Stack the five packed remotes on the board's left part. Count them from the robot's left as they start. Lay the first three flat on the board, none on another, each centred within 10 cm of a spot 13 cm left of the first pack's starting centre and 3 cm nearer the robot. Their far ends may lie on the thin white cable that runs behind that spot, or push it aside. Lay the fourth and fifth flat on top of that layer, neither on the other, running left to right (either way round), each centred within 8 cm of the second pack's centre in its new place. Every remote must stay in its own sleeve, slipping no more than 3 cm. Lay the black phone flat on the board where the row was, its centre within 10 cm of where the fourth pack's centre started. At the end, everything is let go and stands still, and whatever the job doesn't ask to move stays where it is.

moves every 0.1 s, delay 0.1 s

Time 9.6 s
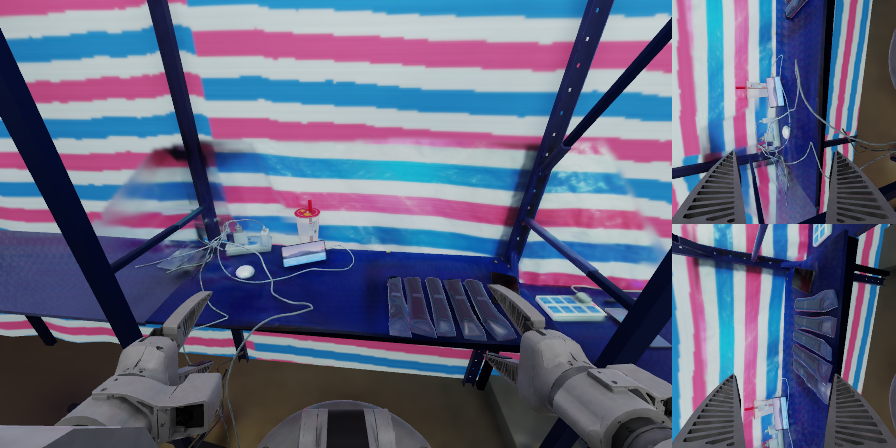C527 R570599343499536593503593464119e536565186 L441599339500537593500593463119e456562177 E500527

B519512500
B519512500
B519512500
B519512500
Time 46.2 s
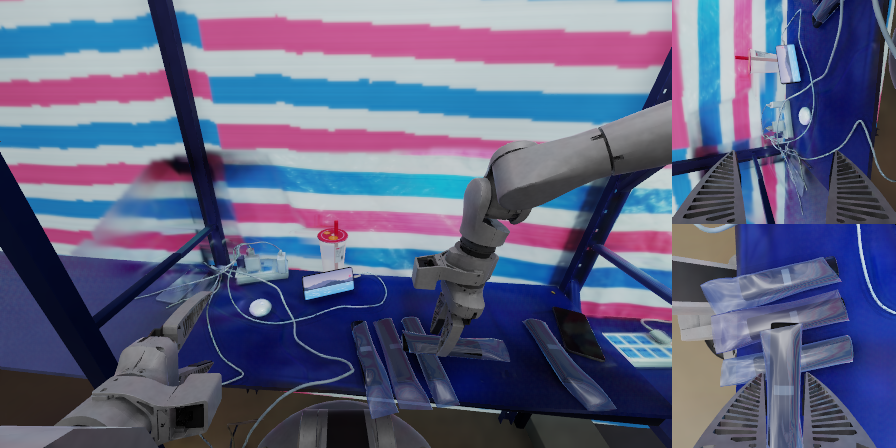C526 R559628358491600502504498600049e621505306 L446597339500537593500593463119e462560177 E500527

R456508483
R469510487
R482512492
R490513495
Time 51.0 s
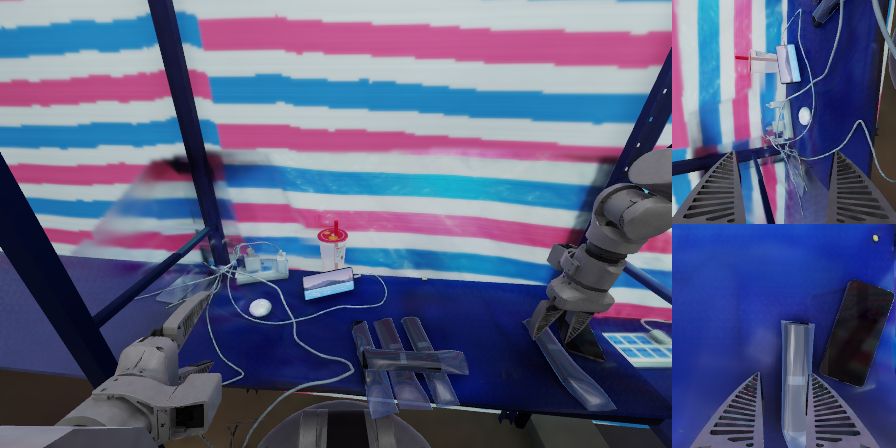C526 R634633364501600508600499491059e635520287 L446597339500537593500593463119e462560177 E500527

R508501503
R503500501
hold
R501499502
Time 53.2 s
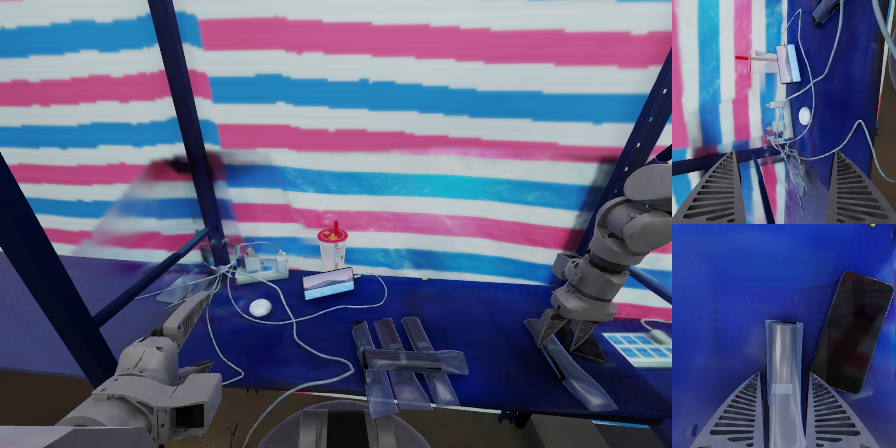C526 R638639364502600507600499491059e634520289 L446597339500537593500593463119e462560177 E500527

R499499502
hold
hold
hold
R500500500501500500460
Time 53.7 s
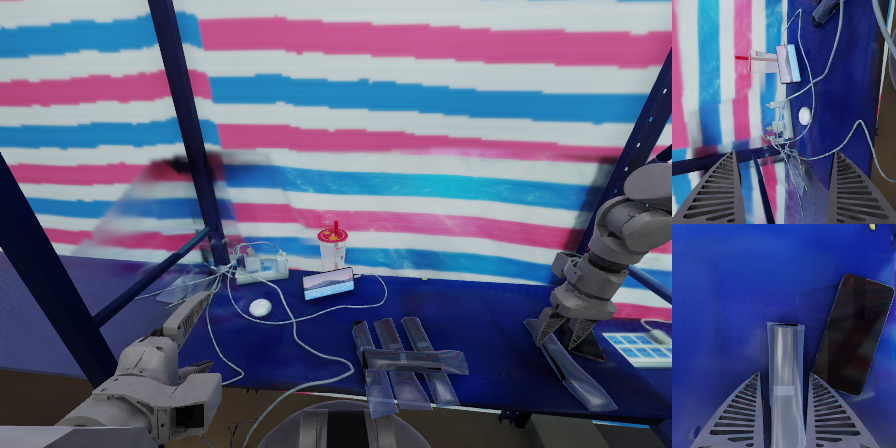C526 R637639364501600508600500491059e634520289 L446597339500537593500593463119e462560177 E500527

R500500500500500500460
R501500499500500500460
R501501499500500500460
R499501498500500500460
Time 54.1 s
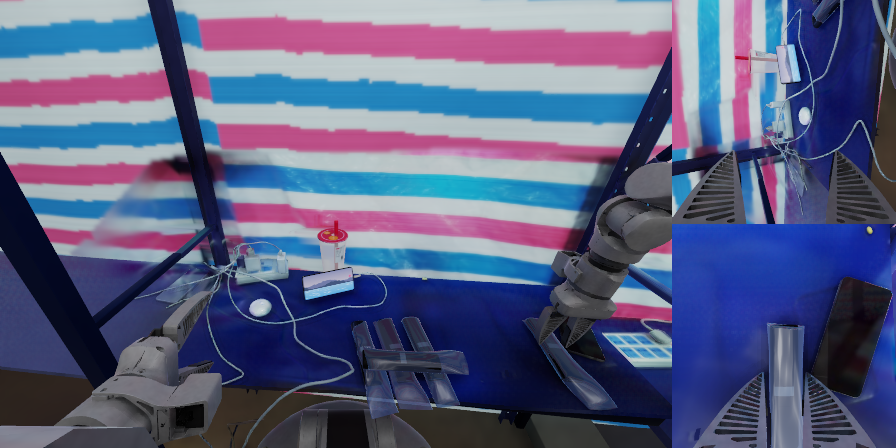C526 R637639365501600508600500490048e634520289 L446597339500537593500593463119e462560177 E500527

R500495499
R501489499
R498476499
R495466499
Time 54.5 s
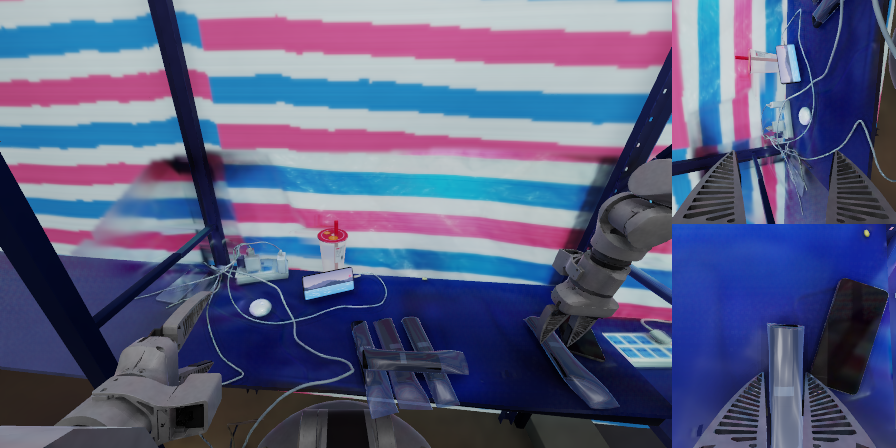C526 R637636365501600508600499490048e634519288 L446597339500537593500593463119e462560177 E500527

R482468502500496500490
R471475503500492500490
R456486504500483500490
R448493505500475500490e494486512
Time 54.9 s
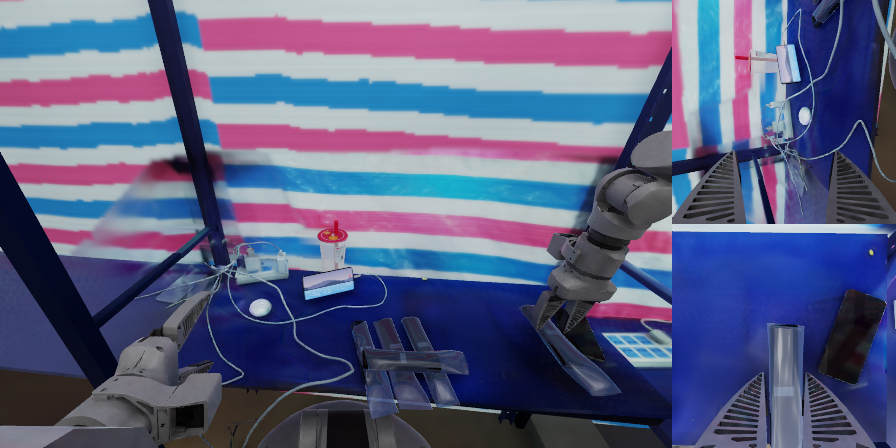C526 R629626365501600508600499498048e634515288 L446597339500537593500593463119e462560177 E500527

R448498504500471500490e492487515
R453498504500470499490
R455498505501470500490
R456500502500470500490
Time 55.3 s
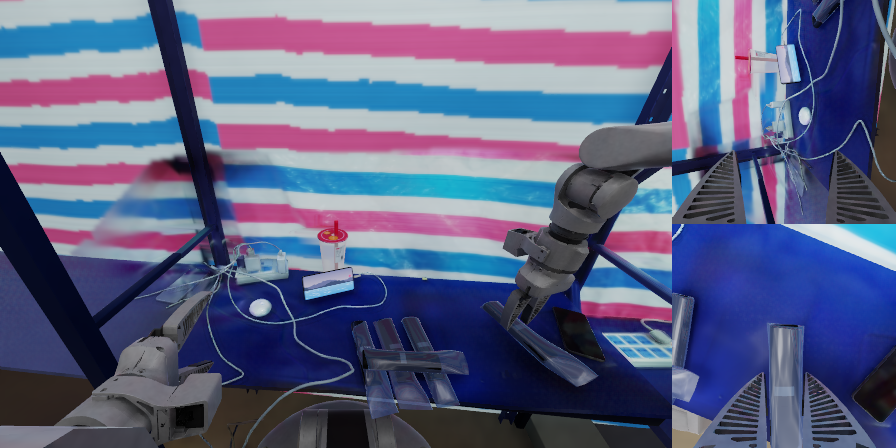C526 R610625368498600508593499537048e631511293 L446597339500537593500593463119e462560177 E500527

R457500502500470500490
R458500504500470500490
R458500504500470500490
R458501502500470500490
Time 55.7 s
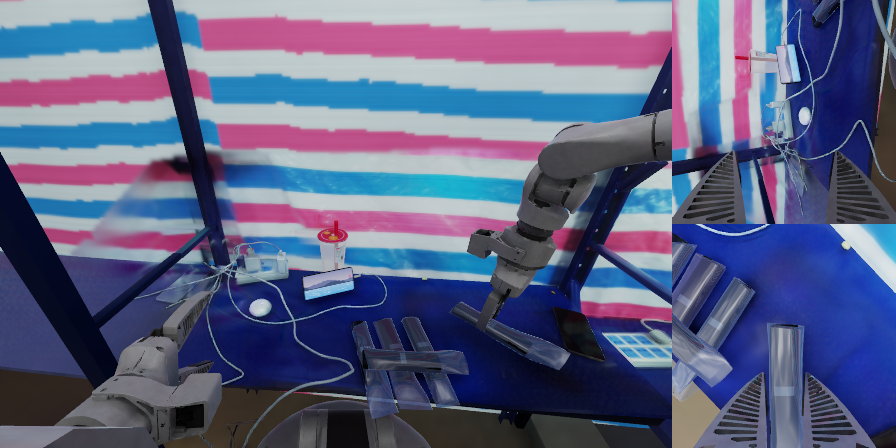C526 R594624370495600506570499571048e627508299 L446597339500537593500593463119e462560177 E500527

R457501501500470500490
R456500503500471500490
R453500504500470500490
R450501502500470500490
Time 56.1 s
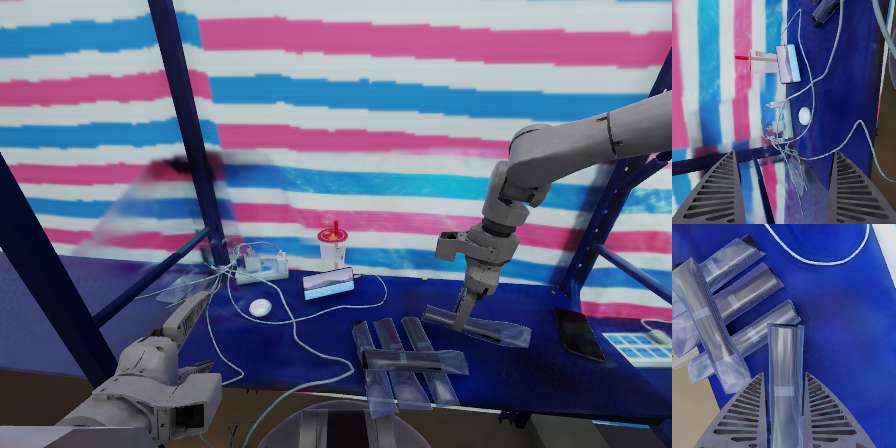C526 R576624372493600504536499593048e621504306 L446597339500537593500593463119e462560177 E500527

R443502501500473500490
R437501503500476500490
R439502504500486500490e466509528
R444505503500495499490e466515525
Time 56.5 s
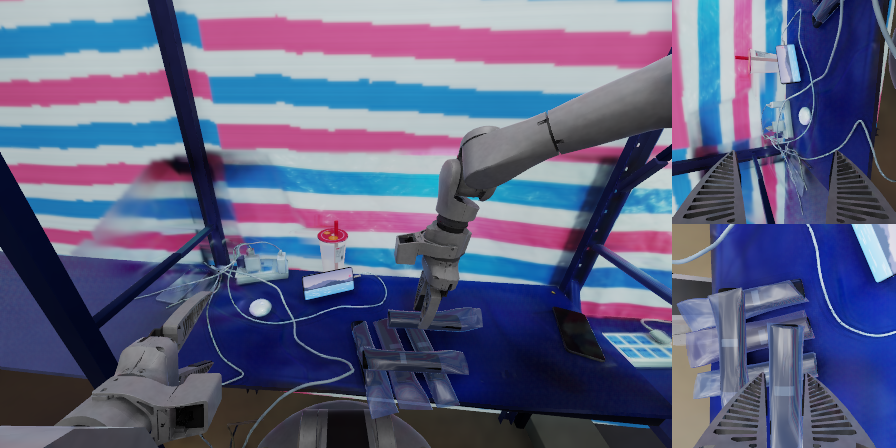C526 R553624373491600502503499600048e610502315 L446597339500537593500593463119e462560177 E500527

R464514500
R476519499
R488518499
R494516499
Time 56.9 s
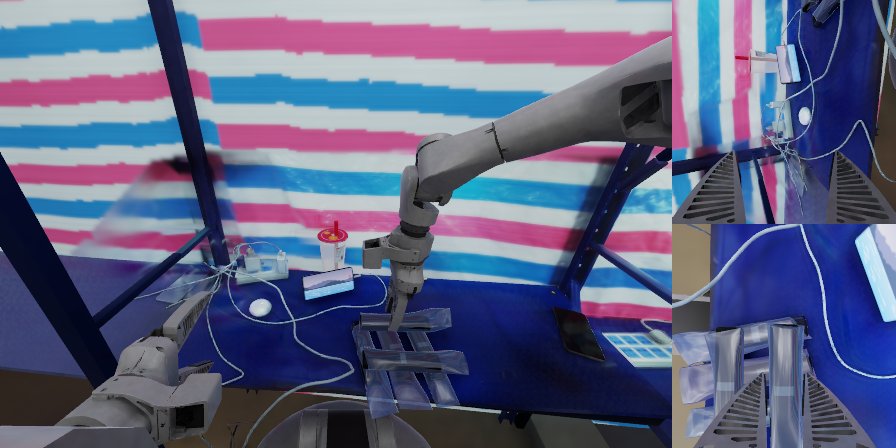C526 R539628374492600501500499600048e600507322 L446597339500537593500593463119e462560177 E500527

R498511500
R498507500
R498503501
R498501501
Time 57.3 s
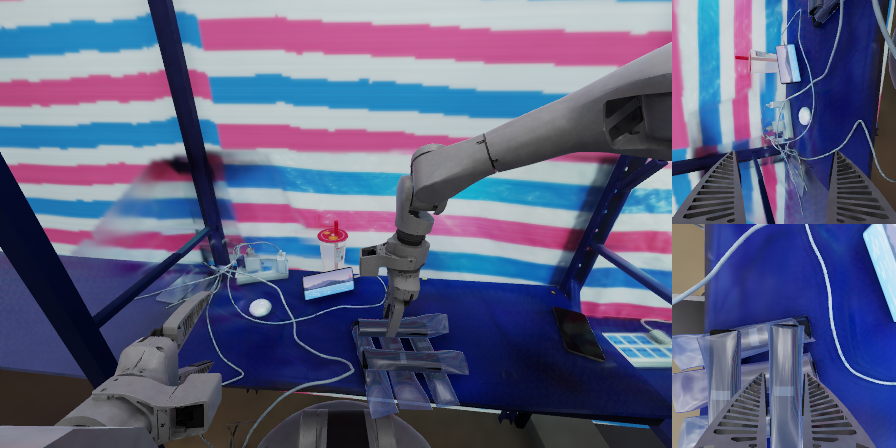C526 R538632374493600501501499600048e598510323 L446597339500537593500593463119e462560177 E500527

hold
hold
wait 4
R499500500500500501540
R500500500500500501540
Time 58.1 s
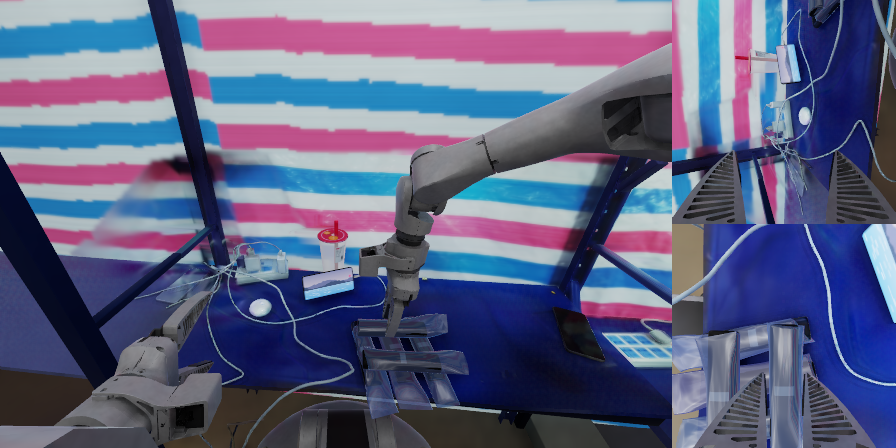C526 R538632374492600501500499600049e598510323 L446597339500537593500593463119e462560177 E500527

R501500500500500500536
R501500499500500500510
hold
hold
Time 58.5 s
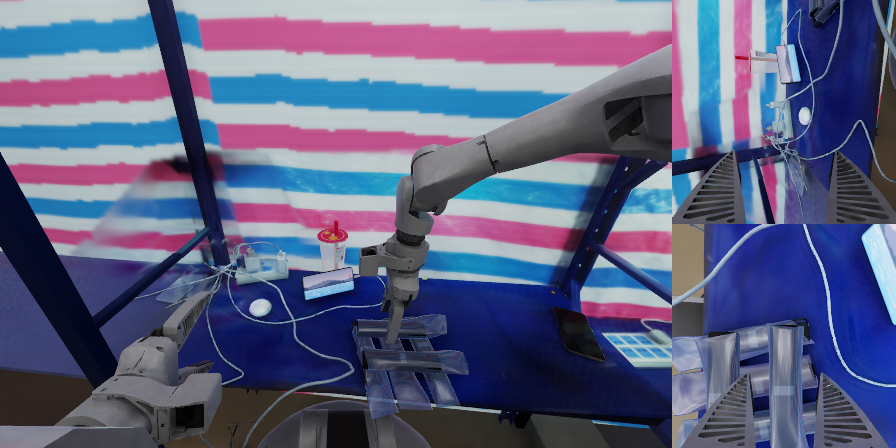C526 R537632374492600501500499600086e599510323 L446597339500537593500593463119e462560177 E500527

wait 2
R501493500
R501486500
R507481500
R514479500
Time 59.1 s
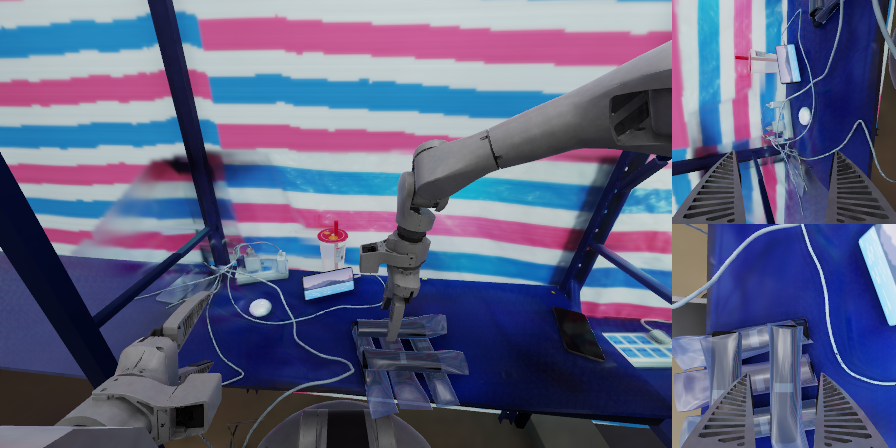C526 R538629374492600501500499600086e600508322 L446597339500537593500593463119e462560177 E500527

R534486502500506500500
R550492504501511500500
R562497504501519500500
R566498504502525500500
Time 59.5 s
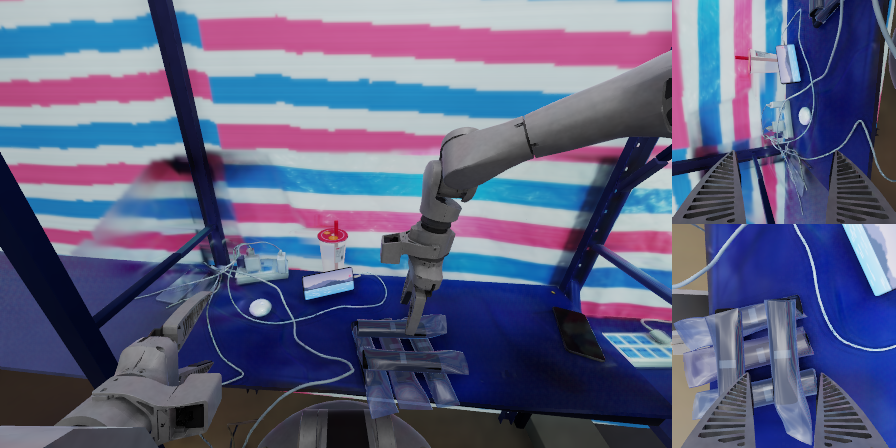C526 R552625374491600502511499599086e609506316 L446597339500537593500593463119e462560177 E500527

R565499502502529501500e537516471
R562499502501530501500e533519471
R558502499500531501500
R557505499501531501500
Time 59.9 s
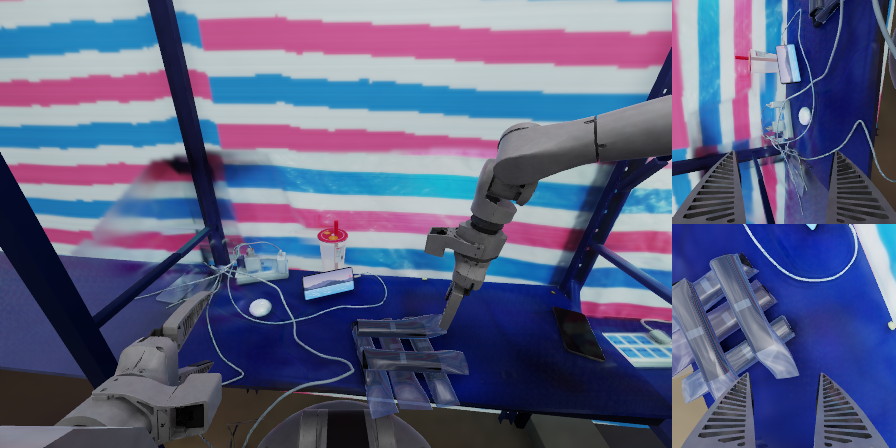C526 R576624376492599508548497588086e622510306 L446597339500537593500593463119e462560177 E500527

R555506500501530501500
R553507500501530501500
R552507500501530501500
R553508499501530501500
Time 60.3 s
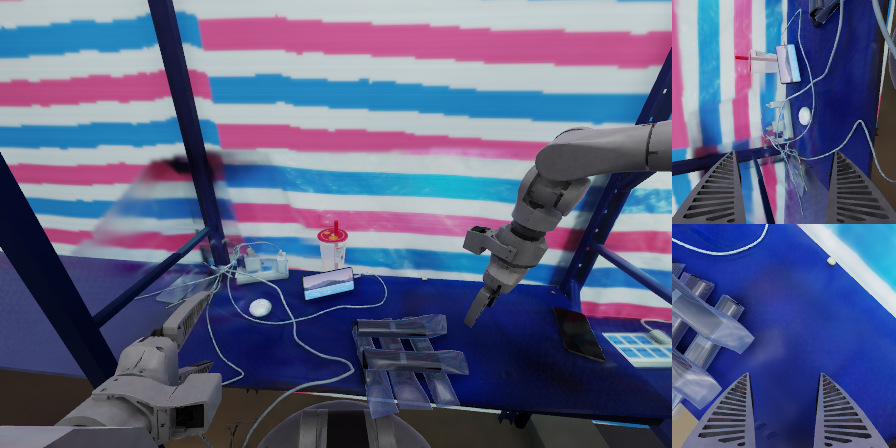C526 R597626376495599513580496560086e629516298 L446597339500537593500593463119e462560177 E500527

R553509500501531501500
R553509500501530501500
R554508502501530501500
R555508503502530501500
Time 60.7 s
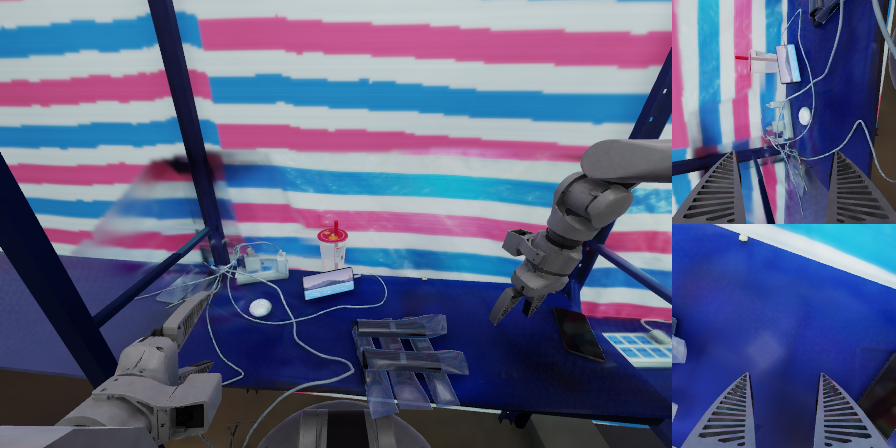C526 R617629376499599516597497522086e632521292 L446597339500537593500593463119e462560177 E500527

R560510501501530500500
R563511501501530500500
R566511501501528500500
R566512500501525500500
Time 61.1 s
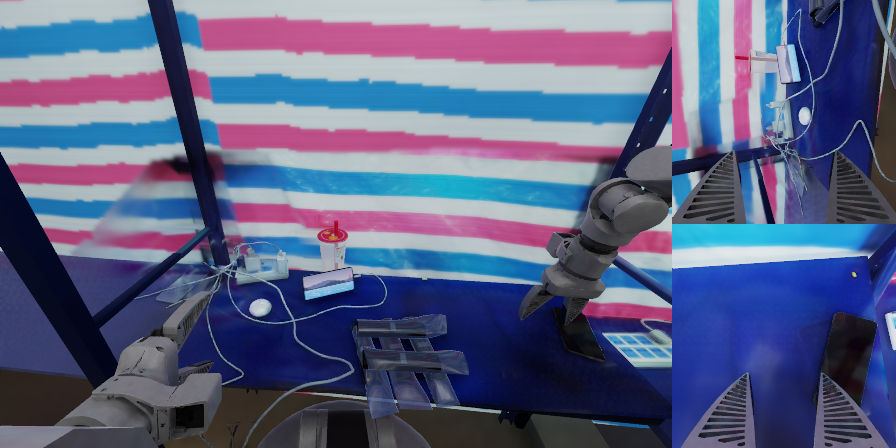C526 R640632376504598517598499481086e633524289 L446597339500537593500593463119e462560177 E500527

R555510500501517500500
R543509500501510500500
R529506499500504500500
R518505497
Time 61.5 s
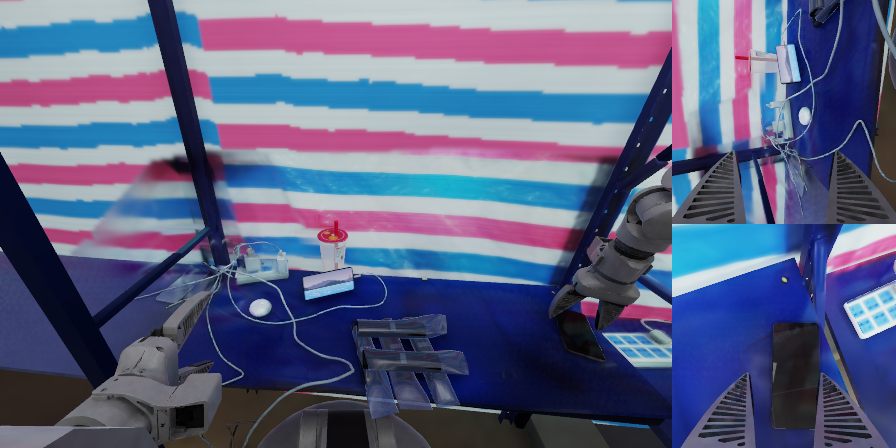C526 R659635377507598518592500460086e632526292 L446597339500537593500593463119e462560177 E500527

R507503497
R503502497
R501502497
R501502497
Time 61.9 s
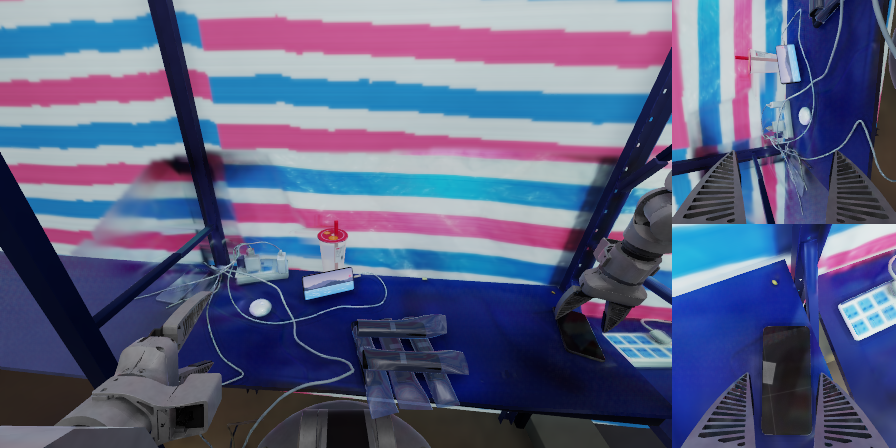C526 R662635377507598518592500460086e631527294 L446597339500537593500593463119e462560177 E500527

R501501498
R501501498
R501501498
R501501498
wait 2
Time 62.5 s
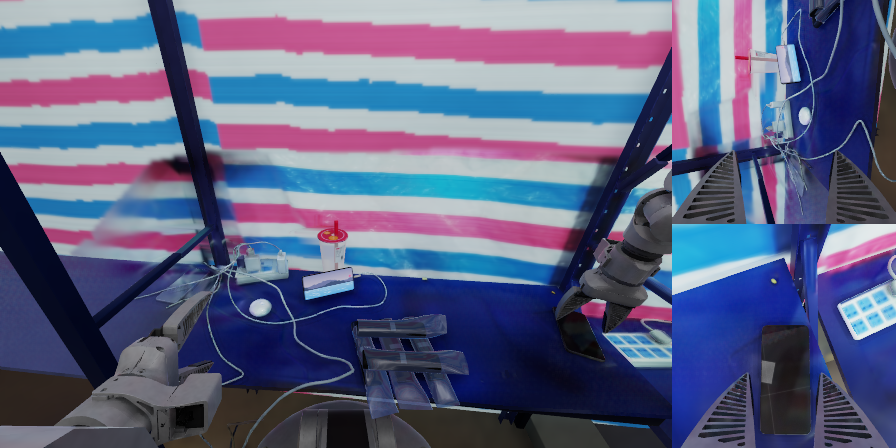C526 R662636377508598517592500460086e631527294 L446597339500537593500593463119e462560177 E500527

R500504499
R500508498
R500513499
R500516500
R500513500
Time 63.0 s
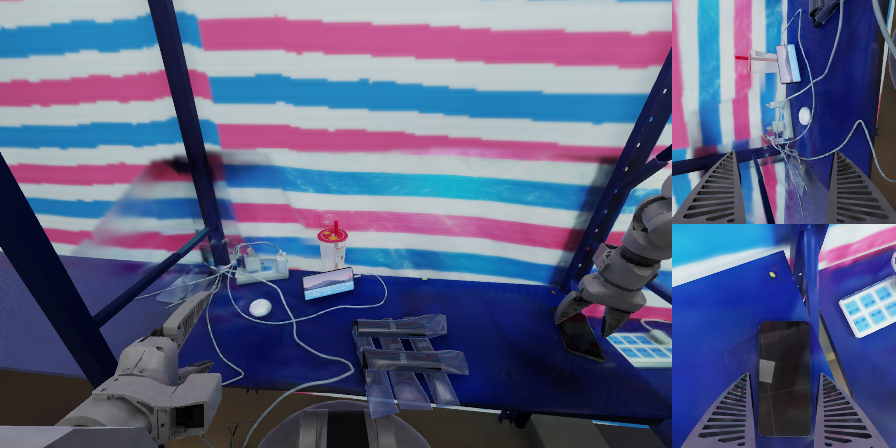C526 R662639375507598517592500460086e631528293 L446597339500537593500593463119e462560177 E500527

R500508501
R500503502
R501501503
R500500503
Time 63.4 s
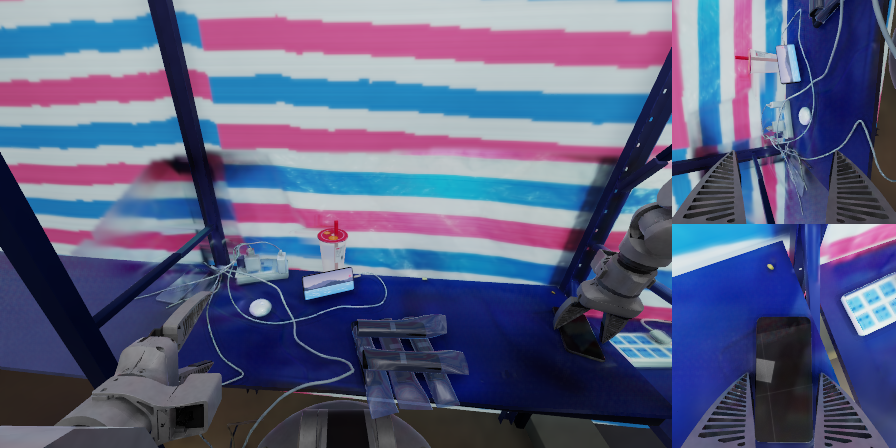C526 R662642375507598516592500460086e631529293 L446597339500537593500593463119e462560177 E500527

R501500502
R501499502
R501499502
hold
hold
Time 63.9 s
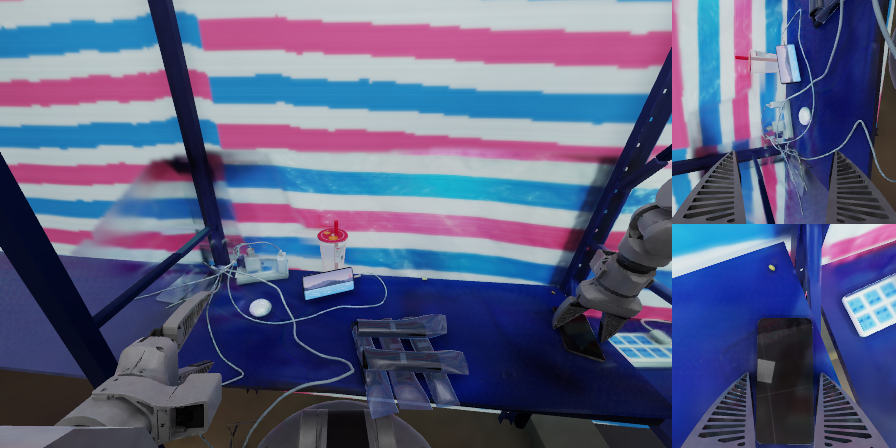C526 R662642375507598517592500460086e631529294 L446597339500537593500593463119e462560177 E500527

hold
R500500501500500499460
R500500501500500499460
R499499501500500500460
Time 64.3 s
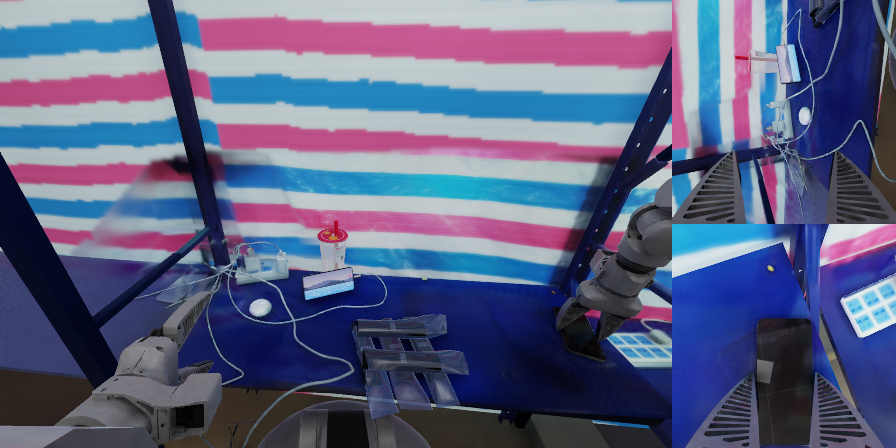C526 R663642375508598517592499461072e631529294 L446597339500537593500593463119e462560177 E500527

R499499501500500501460
R499500500500500501460
R497495498
R495490497
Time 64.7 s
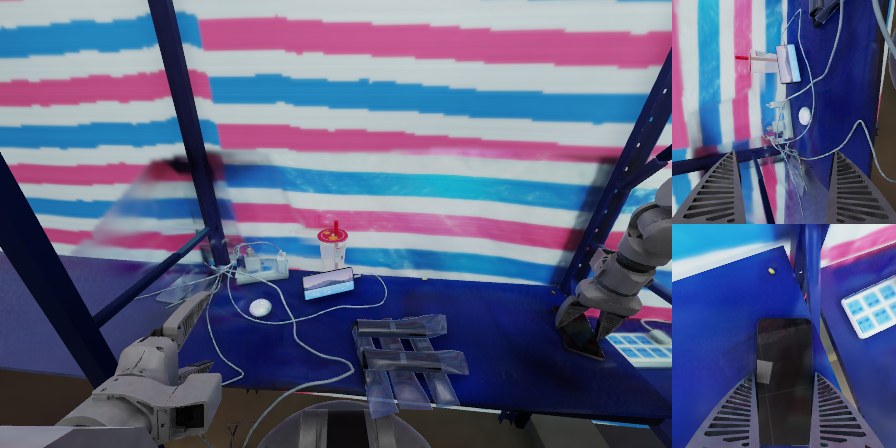C526 R662642376508598517592499460072e631529293 L446597339500537593500593463119e462560177 E500527

R478487496500498500490
R461488495500496500490
R447491495501490501490
R442495494501486500490
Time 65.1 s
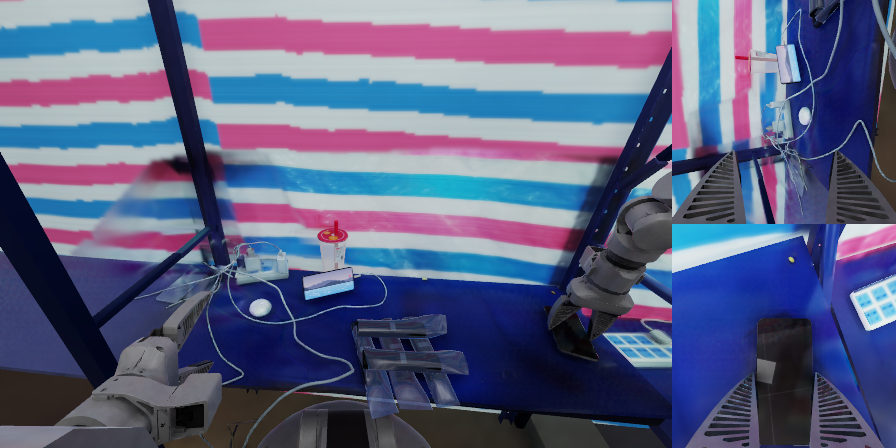C526 R652639373508598516594498465072e634527288 L446597339500537593500593463119e462560177 E500527

R450499494501489500490
R462501496501494500490
R475504498
R484507499
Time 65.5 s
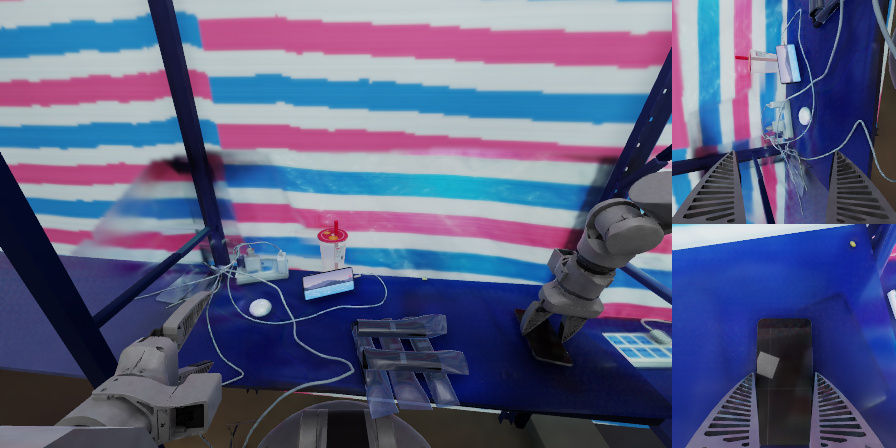C526 R634639370506598517597498478072e636526283 L446597339500537593500593463119e462560177 E500527

R493507500
R497507499
R499504500
R499502500
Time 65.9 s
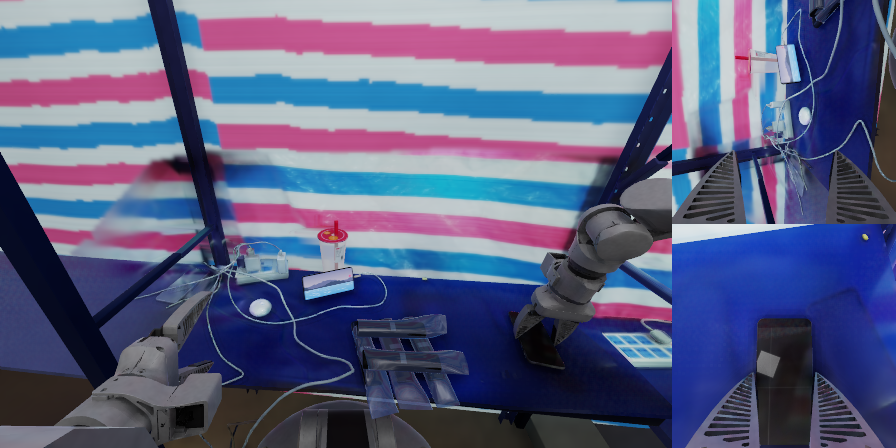C526 R631641370506598517597498478072e636527283 L446597339500537593500593463119e462560177 E500527

hold
hold
hold
R500500501501500500522
R500500501501500500522
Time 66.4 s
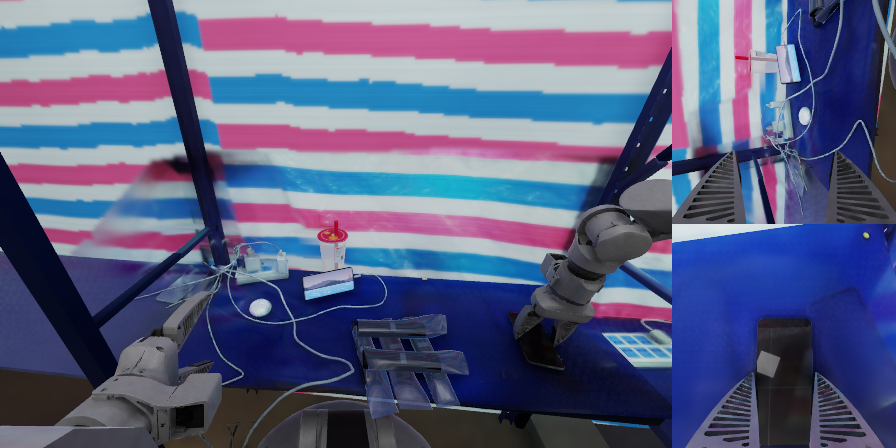C526 R631641370506598517597498478072e636527283 L446597339500537593500593463119e462560177 E500527

R501500501500500500521
R501500501500500500505
hold
hold
